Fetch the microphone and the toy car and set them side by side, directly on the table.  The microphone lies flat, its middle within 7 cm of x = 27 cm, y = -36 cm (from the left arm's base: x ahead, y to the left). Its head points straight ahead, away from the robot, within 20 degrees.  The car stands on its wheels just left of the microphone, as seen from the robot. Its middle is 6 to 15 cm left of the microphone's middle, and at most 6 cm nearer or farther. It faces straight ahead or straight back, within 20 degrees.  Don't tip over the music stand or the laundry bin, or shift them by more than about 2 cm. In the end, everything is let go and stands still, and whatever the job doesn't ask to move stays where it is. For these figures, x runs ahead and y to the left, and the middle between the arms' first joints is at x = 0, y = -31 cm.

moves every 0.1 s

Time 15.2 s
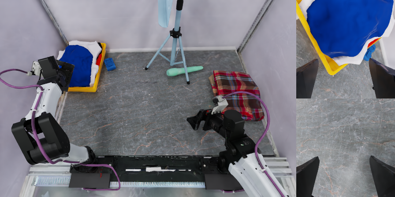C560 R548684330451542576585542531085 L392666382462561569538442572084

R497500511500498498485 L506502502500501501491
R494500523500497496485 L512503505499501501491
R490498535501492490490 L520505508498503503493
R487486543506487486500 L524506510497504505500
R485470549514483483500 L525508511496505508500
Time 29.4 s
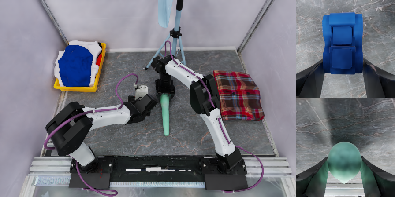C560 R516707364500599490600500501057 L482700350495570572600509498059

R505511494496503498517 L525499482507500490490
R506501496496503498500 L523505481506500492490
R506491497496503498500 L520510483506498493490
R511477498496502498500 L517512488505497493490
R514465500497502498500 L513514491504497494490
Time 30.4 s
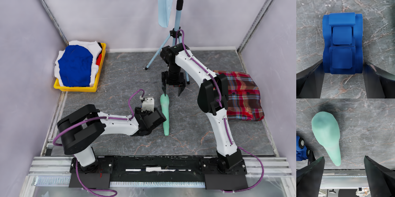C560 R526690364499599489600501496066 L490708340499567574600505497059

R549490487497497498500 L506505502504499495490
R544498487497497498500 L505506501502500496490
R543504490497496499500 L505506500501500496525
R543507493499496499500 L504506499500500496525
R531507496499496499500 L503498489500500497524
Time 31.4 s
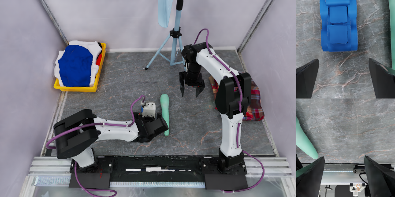C560 R546687360498599487600501496066 L492705332501567575600504495083

R502505497499498498500 L497482488502497497500
R501504498 L500483491502498497500
R500502499 L503482493502498496500
L505480495502498495500
L507479496503498494500
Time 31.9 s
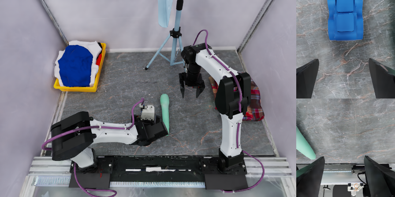C560 R547688359500599486600500498066 L489703327498568574600506497083

L507479495503499494500
L506481497503499494500
L506483499503499495500
L507485502503499495500
L508486503503499495500
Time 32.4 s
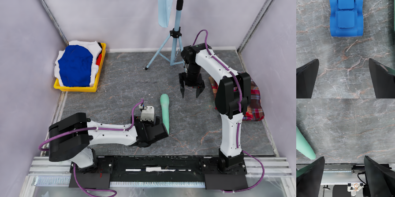C560 R547688359500599486600499498066 L489702326498567574600506497083

L508486502503499494500
L508487502503500494500
L507488502503500495500
L506491502502500496500
L504495502
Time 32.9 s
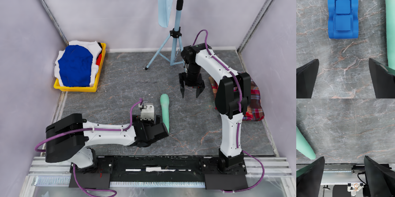C560 R547688359500599486600499498066 L490698326500566575600503498083

L502499501
hold
hold
hold
hold
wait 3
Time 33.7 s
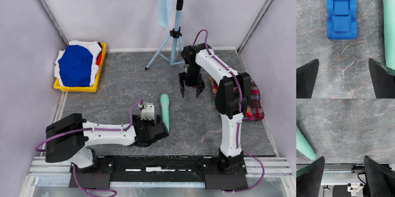C560 R547688359500599486600500498066 L491698326501565576600501498083

hold
hold
hold
hold
hold
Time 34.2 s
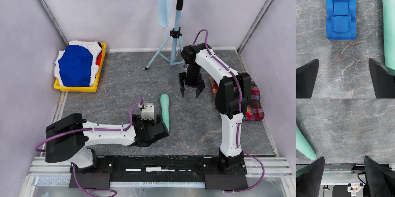C560 R547687359500599487600500498066 L491698326501565576600501498083

done
